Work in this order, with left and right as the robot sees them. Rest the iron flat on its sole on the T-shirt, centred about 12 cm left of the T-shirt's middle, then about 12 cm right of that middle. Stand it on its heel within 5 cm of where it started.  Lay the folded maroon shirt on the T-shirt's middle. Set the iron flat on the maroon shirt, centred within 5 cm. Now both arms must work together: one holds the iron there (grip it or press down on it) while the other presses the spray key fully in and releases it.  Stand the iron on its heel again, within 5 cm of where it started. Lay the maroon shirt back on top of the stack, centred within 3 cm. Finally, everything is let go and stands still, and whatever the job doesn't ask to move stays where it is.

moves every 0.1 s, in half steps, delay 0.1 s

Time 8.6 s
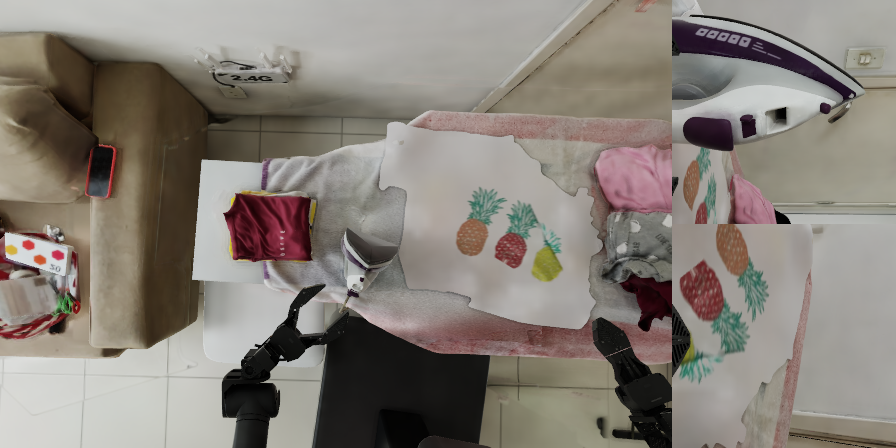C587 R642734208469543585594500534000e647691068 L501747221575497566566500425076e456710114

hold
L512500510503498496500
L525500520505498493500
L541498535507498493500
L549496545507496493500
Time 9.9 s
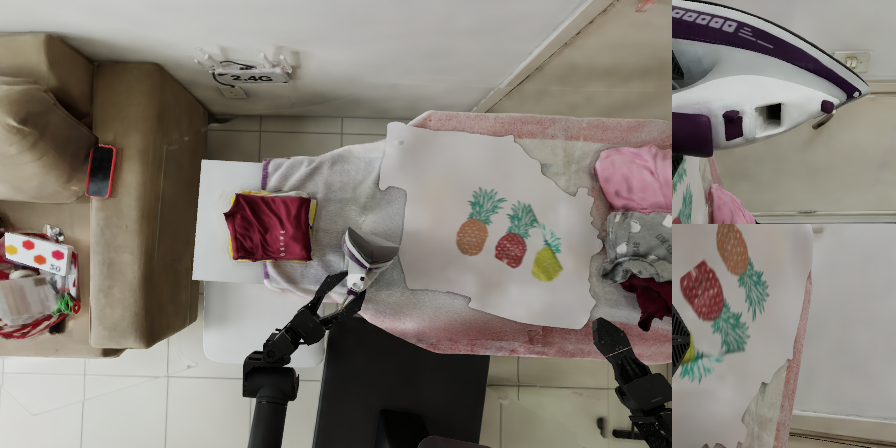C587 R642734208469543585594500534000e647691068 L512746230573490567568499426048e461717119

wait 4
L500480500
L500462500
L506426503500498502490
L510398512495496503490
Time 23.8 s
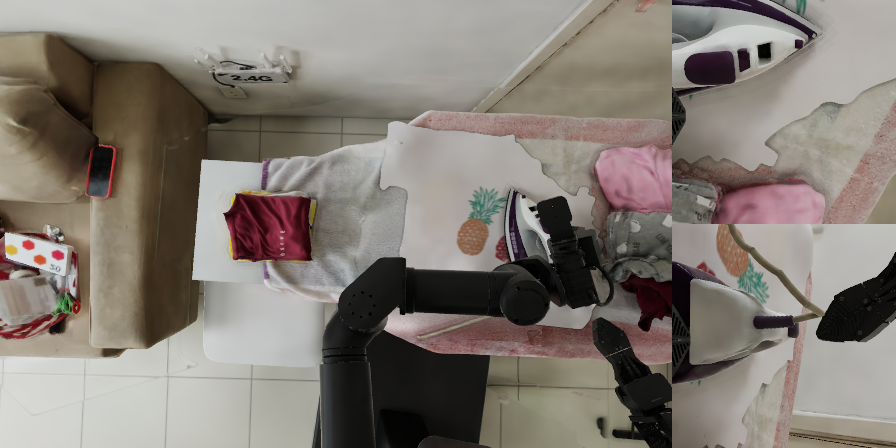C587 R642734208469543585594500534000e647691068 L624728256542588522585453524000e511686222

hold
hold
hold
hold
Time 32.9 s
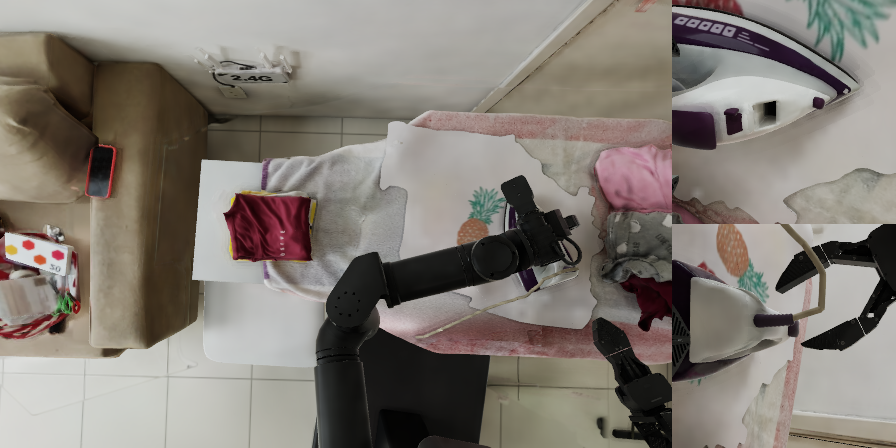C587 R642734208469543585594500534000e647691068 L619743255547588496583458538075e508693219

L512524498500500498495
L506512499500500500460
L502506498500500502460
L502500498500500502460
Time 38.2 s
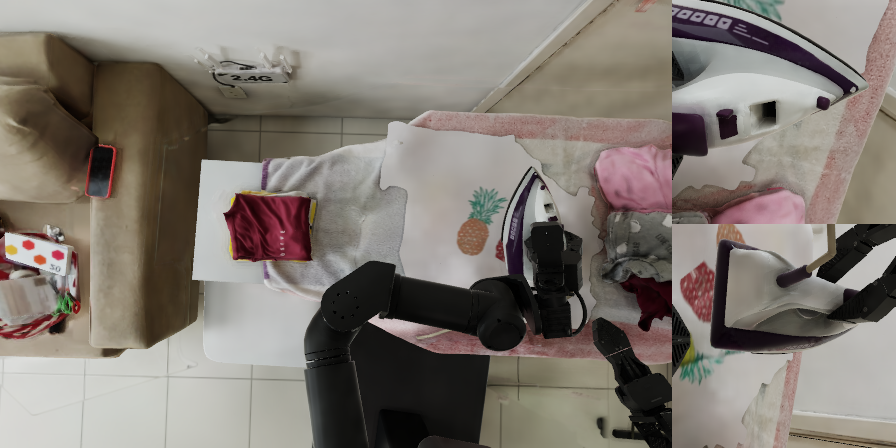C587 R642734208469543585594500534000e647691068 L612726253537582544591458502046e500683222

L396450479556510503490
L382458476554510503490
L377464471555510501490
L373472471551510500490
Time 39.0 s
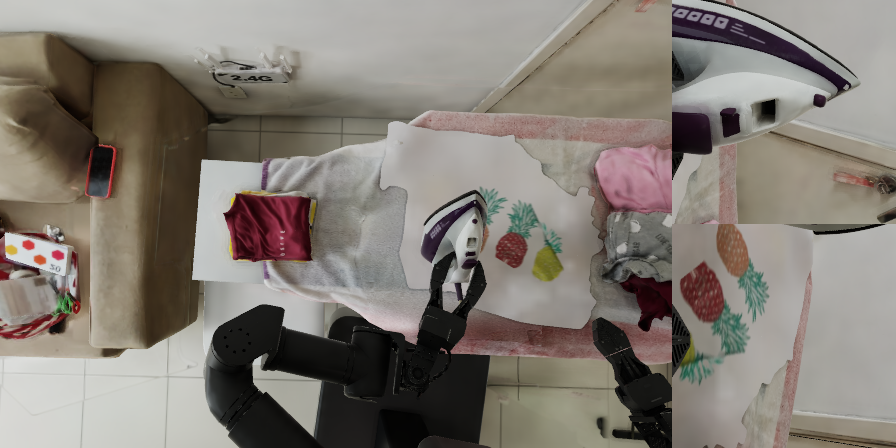C587 R642734208469543585594500534000e647691068 L562718242543534584590477463046e451683199

L365516471540504501490
L367524474543504499490
L368530474543506497490
L382540476539506498490
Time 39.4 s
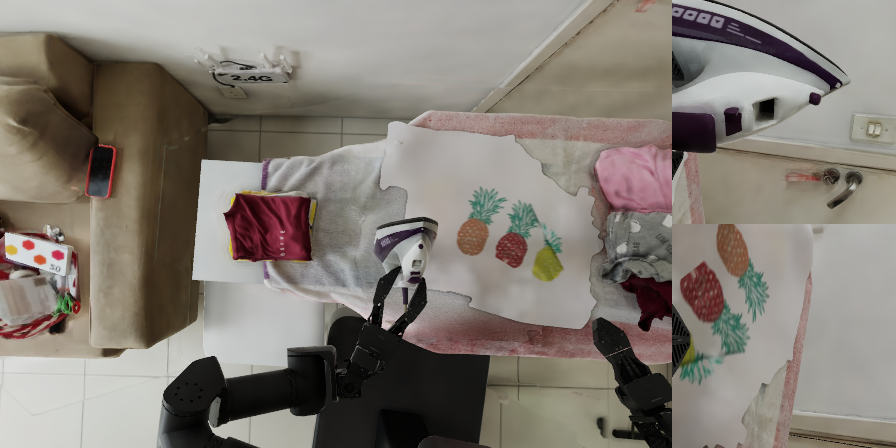C587 R642734208469543585594500534000e647691068 L535723235547508588588489454046e435681176

L392546480536504500490
L435556489527504498490
L468564499514504498490
L492556501508504499490e529558509
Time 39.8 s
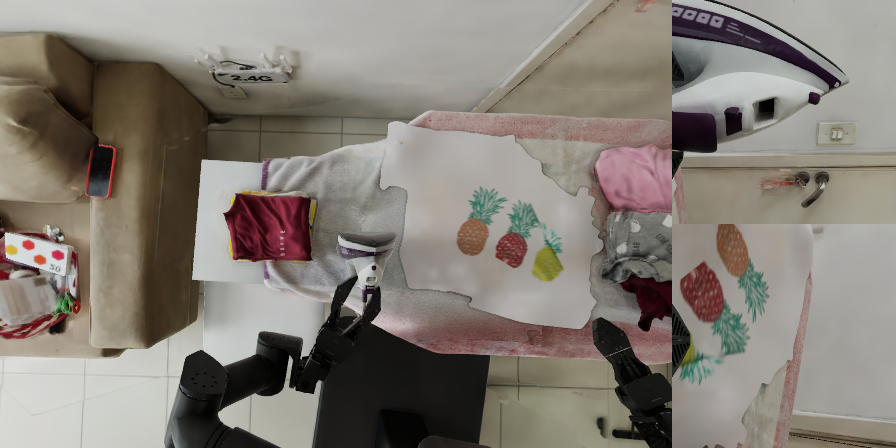C587 R642734208469543585594500534000e647691068 L517735231549491587587499451046e438687177

L494550497504502499490e521552493
L493530495
L494524489
L493512495502500500521
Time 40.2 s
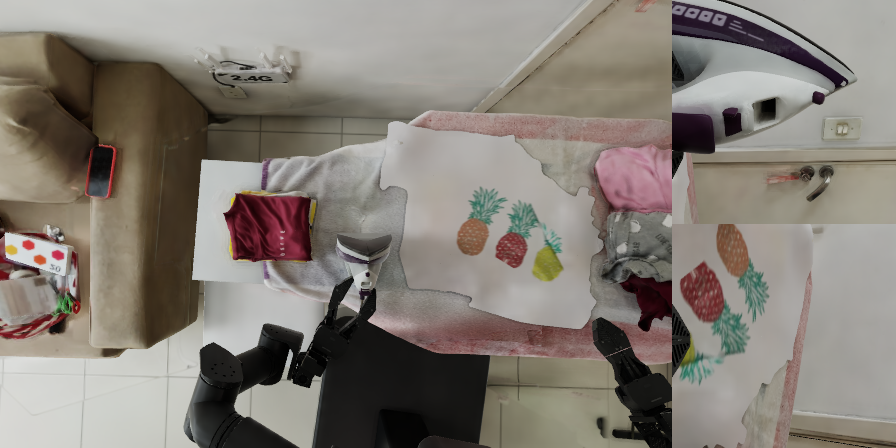C587 R642734208469543585594500534000e647691068 L516744229550488586586499449046e442696178

L493502503502500500521
L495496507502500500518
L497496506502500500508
L497496506
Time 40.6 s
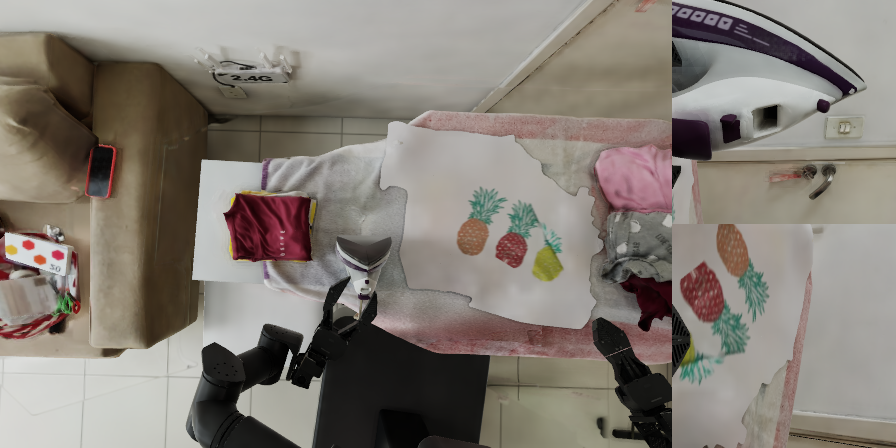C587 R642734208469543585594500534000e647691068 L515746228550488586586500449064e443697178

L497496504
L499496504
L499498504
hold
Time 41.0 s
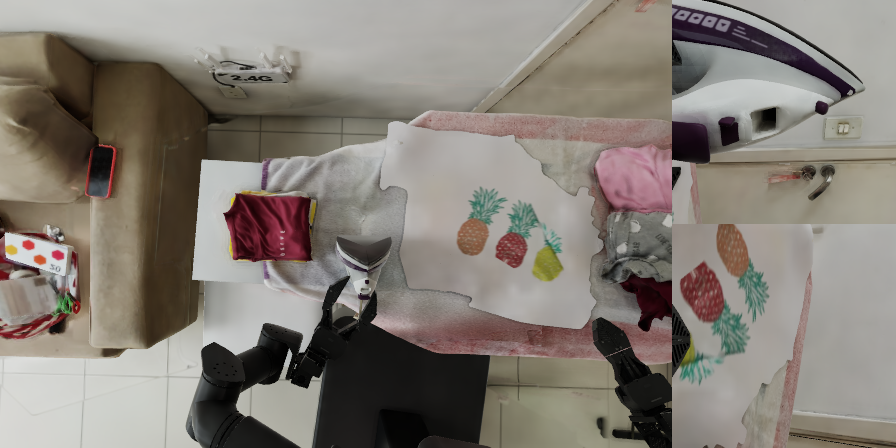C587 R642734208469543585594500534000e647691068 L515745229550488586586500449065e443697178

hold
hold
hold
hold
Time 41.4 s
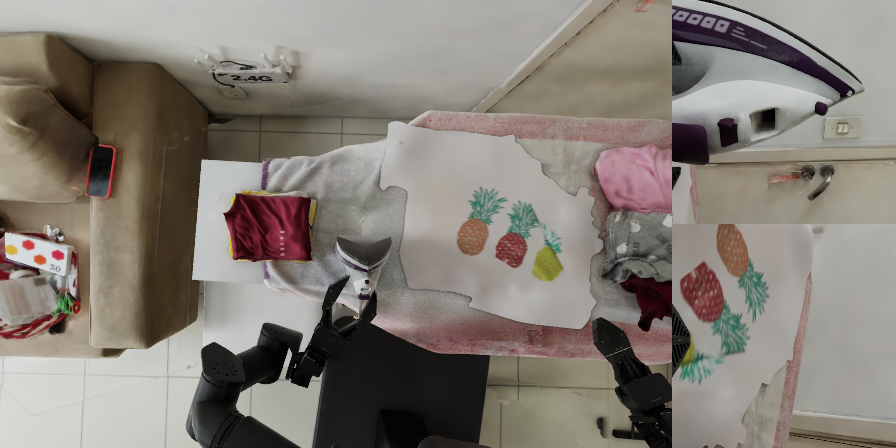C587 R642734208469543585594500534000e647691068 L515745229550488586586500449065e443697178

hold
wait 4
L490498484
L483498471
L463502443498500502505
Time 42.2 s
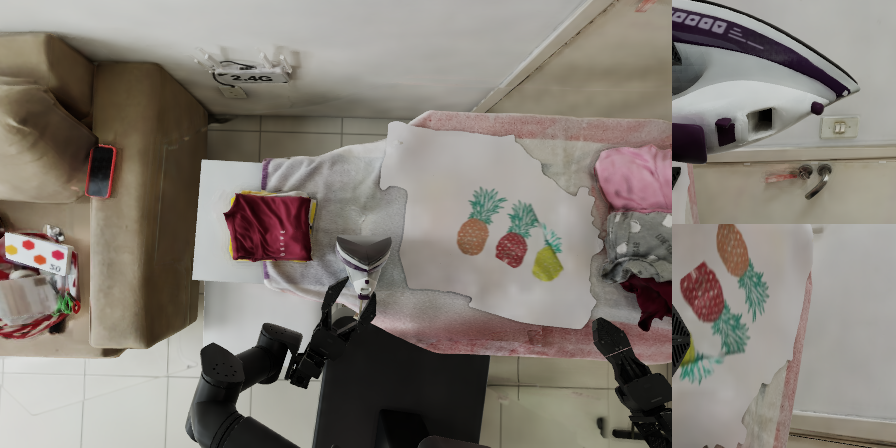C587 R642734208469543585594500534000e647691068 L514745227550487585586500449065e442696177

L452500423497500504505
L443502442493502519500e458450446
L442500468491504531500e452422449
L436498495491502541500
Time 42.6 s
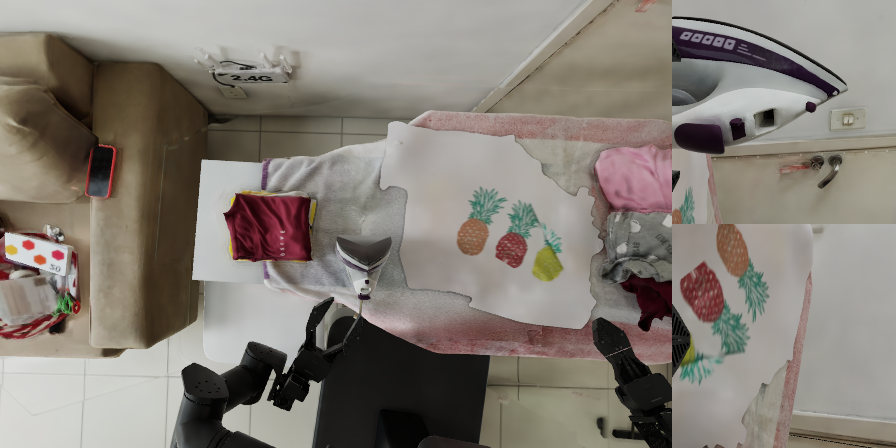C587 R642734208469543585594500534000e647691068 L504745216553494585585507447070e436689170

L446498507488504547500
L446494517487506551500
L450492522487506551500
L451490528490504549492
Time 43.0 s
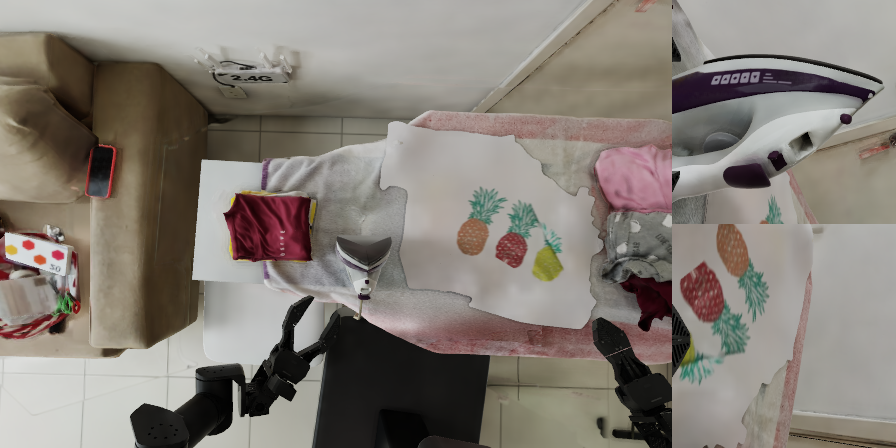C587 R642734208469543585594500534000e647691068 L492746218554521582576531442070e429665161

L453490529490506549492
L453490527488506549490
L453490527490506549494
L457492525490508549493e533404497
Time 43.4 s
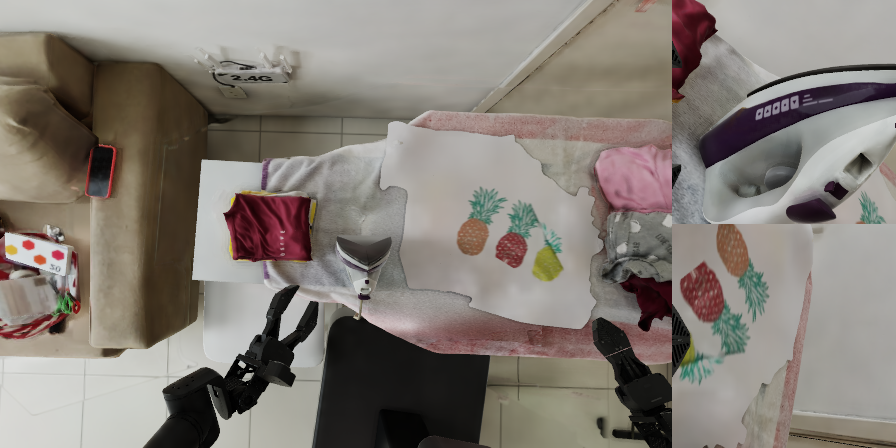C587 R642734208469543585594500534000e647691068 L481745224544546577558551436061e432641154

L455492525487508551495e537412506
L458494523487508551493
L457492525489508551495
L457494525488508549493
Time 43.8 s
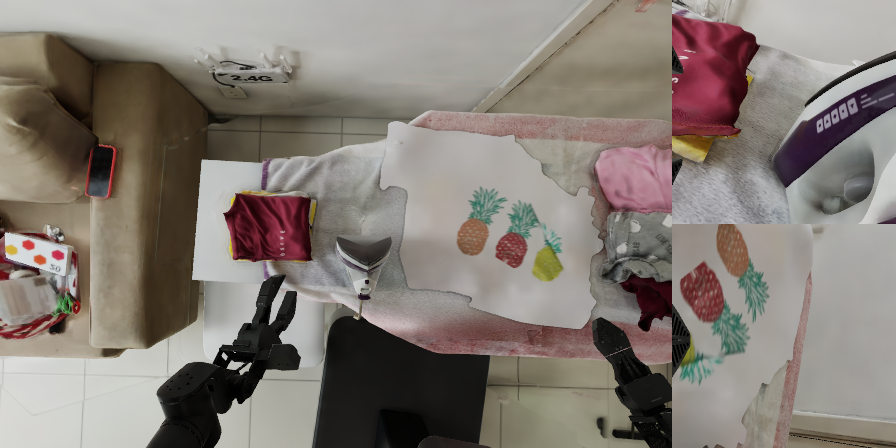C587 R642734208469543585594500534000e647691068 L470745229526566570533562429054e438625154

L459494526488508549495
L468494521491508541495
L479496515493508531500
L482500509494504523500
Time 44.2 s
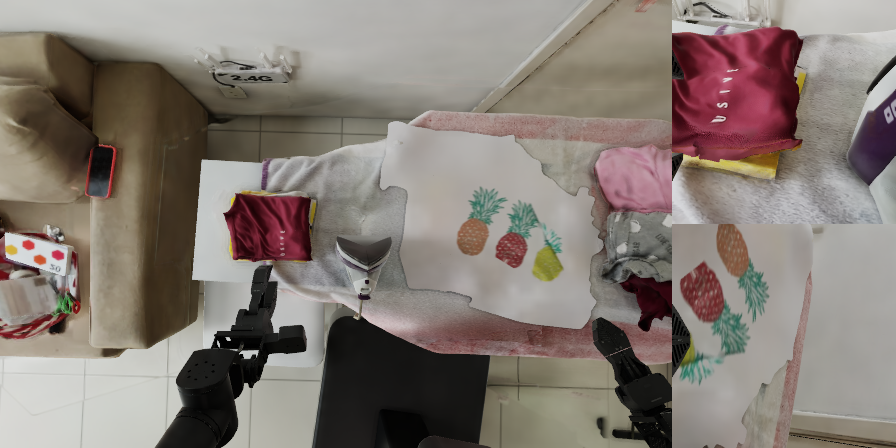C587 R642734208469543585594500534000e647691068 L461744234506576564510564423048e444617156

L487500508495504517500
L496500501496502510500e512490516
Le508492512
L501502494
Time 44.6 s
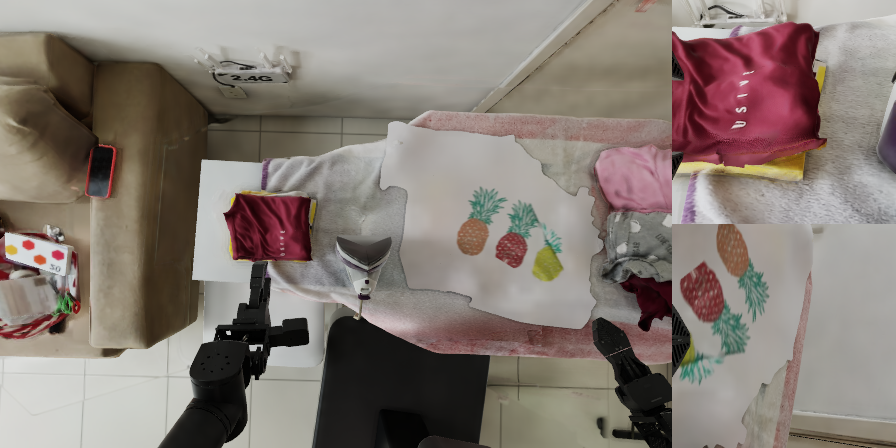C587 R642734208469543585594500534000e647691068 L458743236499578562502562422047e446615159

L499502496
L501502496
hold
hold
hold
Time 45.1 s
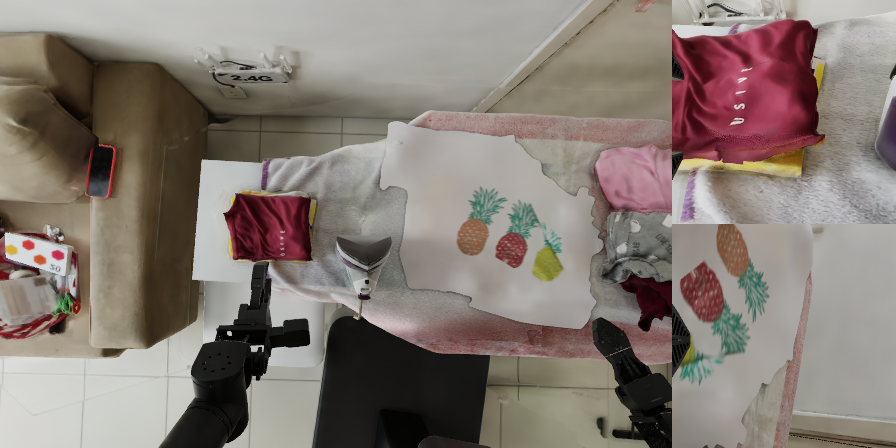C587 R642734208469543585594500534000e647691068 L458744236499578562502562422047e446615160

hold
L500516510
L502532523
L506550537
L504558547
L502548539
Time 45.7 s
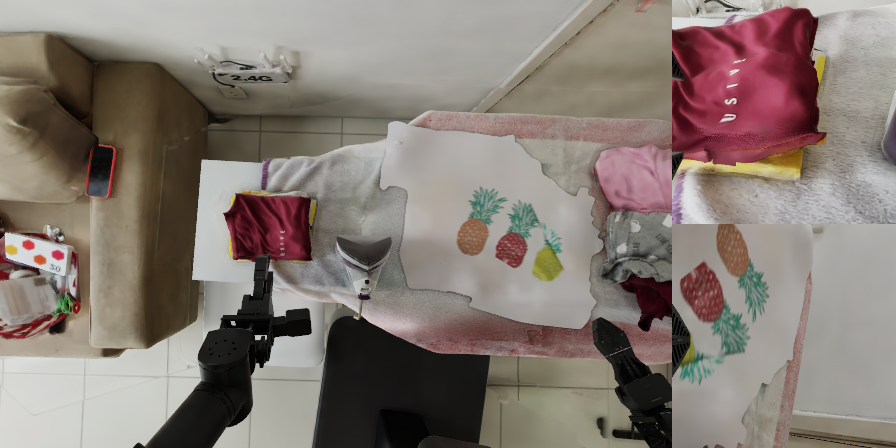C587 R642734208469543585594500534000e647691068 L459751241499579562502562421047e442622164

L499532528
L499518508500500500483
L499512494500500500483
L500508488500498500469
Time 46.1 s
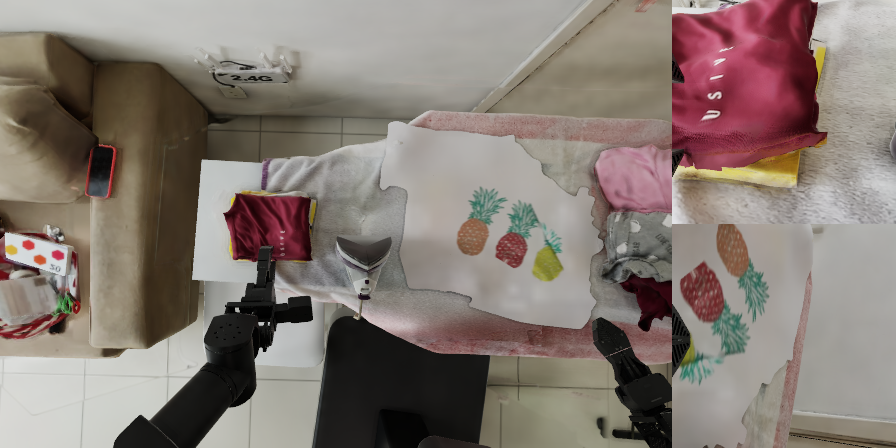C587 R642734208469543585594500534000e647691068 L459757244499579562502562421039e438630168

L502510486500498500477
L503506492500500498473
L501504496498500500483
L498502500500500500490
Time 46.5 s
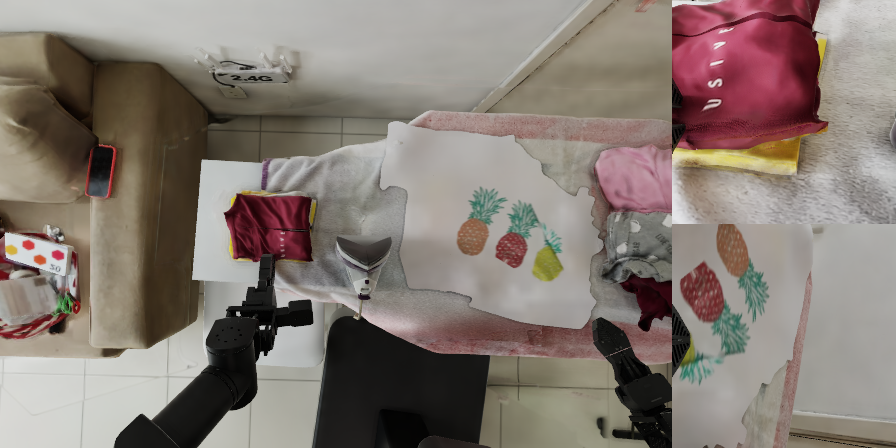C587 R642734208469543585594500534000e647691068 L459758242499579562502562421010e438630168

L500500502500500500491
L500500502500500500491
hold
L500486502
L500472502
L502450502
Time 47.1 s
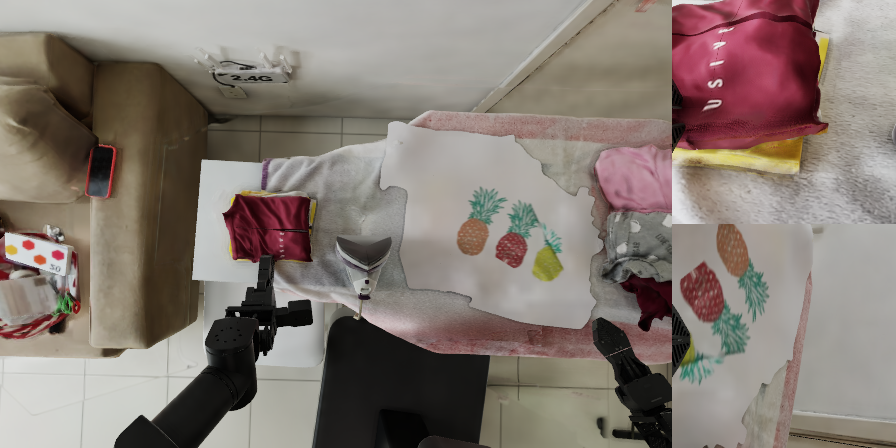C587 R642734208469543585594500534000e647691068 L459757242498579562502562421010e439628168

L502438500
L502450502
L504466501
L504484499
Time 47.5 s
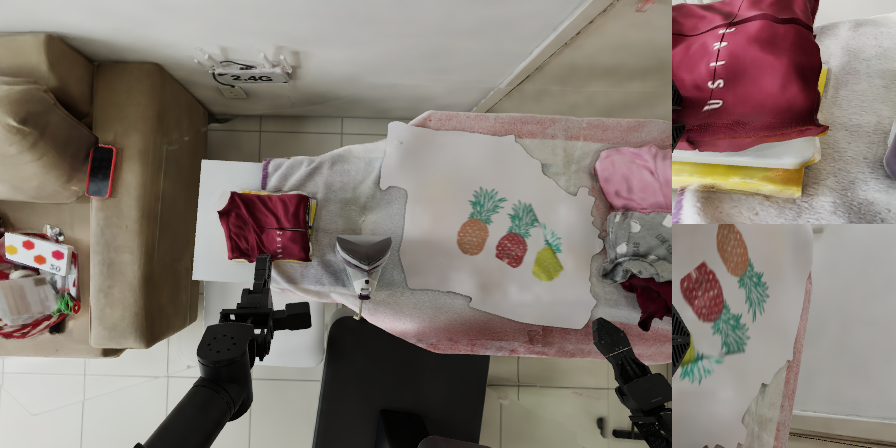C587 R642734208469543585594500534000e647691068 L459747243498579562502562421010e443620164

L502494500
hold
hold
hold
hold
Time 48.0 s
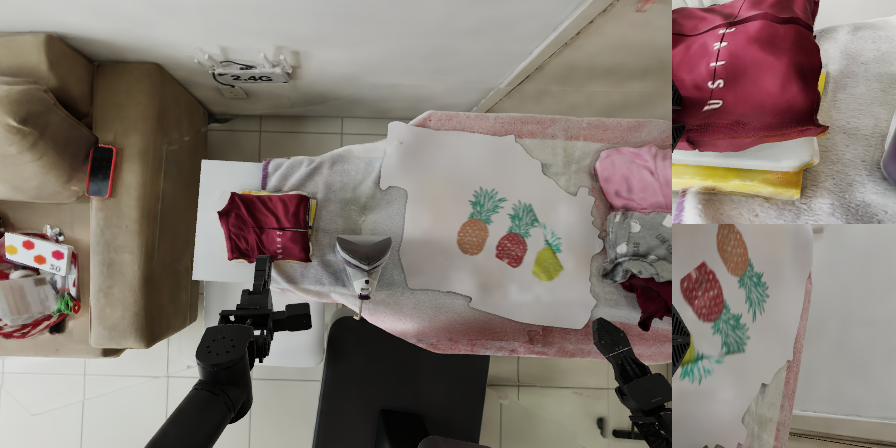C587 R642734208469543585594500534000e647691068 L459746242498579562502562421010e444619163

L502480500
L502462500
L512420512502504500491
L525390520
